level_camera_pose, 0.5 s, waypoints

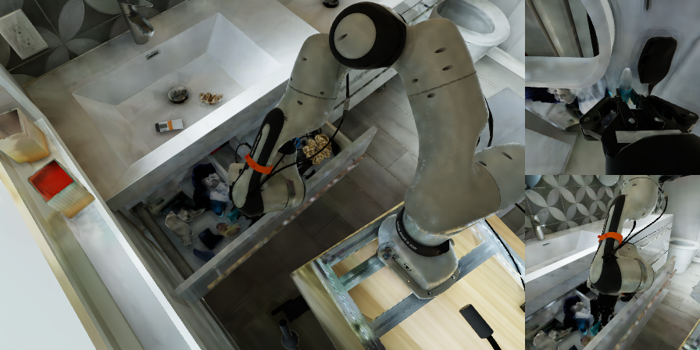R -81 1011 374, -38 91 -16, 64 13 -76, 27. Camera 789, 0 89 45, 100 0 0
R480753343462591484564513424027

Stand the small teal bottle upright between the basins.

R484723347464592485564513424001
